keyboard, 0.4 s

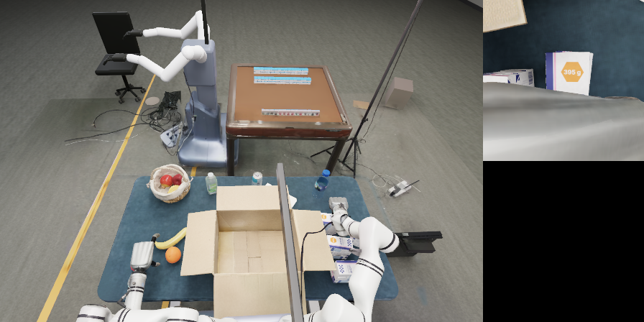R 469 1127 638, -19 97 -13, 13 15 98, 92, tips -29 75 133, -42 155 140, -39 72 81, -50 83 67, -67 79 58. L -352 1092 445, 50 74 46, -5 -50 86, 104, tips 28 65 137, 46 159 142, 39 75 76, 52 82 65, 66 79 53. Camera 1277, 1 75 66, 100 -1 0

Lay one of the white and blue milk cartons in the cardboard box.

R> d1 f1 x3
